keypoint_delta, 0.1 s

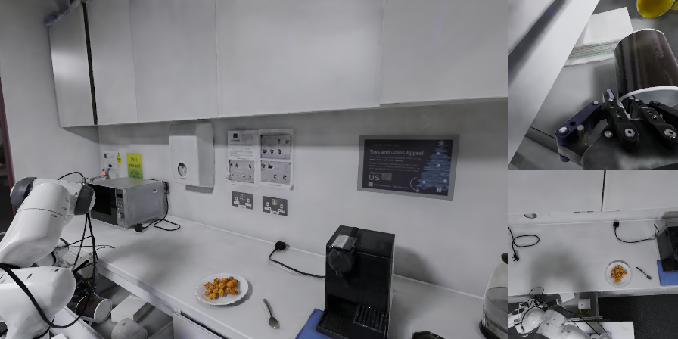R -707 711 1014, 76 65 -3, -23 21 -95, 19. Camera 562, 0 14 99, 100 1 0

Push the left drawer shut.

R498499500502497508497501488
